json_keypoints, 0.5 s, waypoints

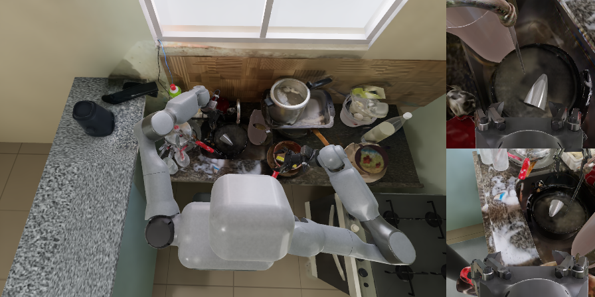R 335 -233 167, 16 59 -79, 97 -26 0, 88. L 586 39 64, -7 -40 -91, -91 39 -10, 78. Camera 13 9 1197, 35 1 -94, 3 -100 -1
{"right": {"points": [316.1, -303.4, 262.5, 282.8, -218.9, 167.2, 387.3, -246.8, 167.4]}, "left": {"points": [594.9, 87.6, 173.4, 541.3, 58.4, 59.2, 630.5, 20.1, 68.7]}}

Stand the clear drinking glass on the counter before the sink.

{"right": {"points": [315.2, -303.9, 261.3, 281.2, -219.1, 166.2, 386.9, -247.2, 166.3]}, "left": {"points": [584.7, 57.4, 113.2, 527.7, 55.9, -3.5, 598.9, -13.1, 5.0]}}
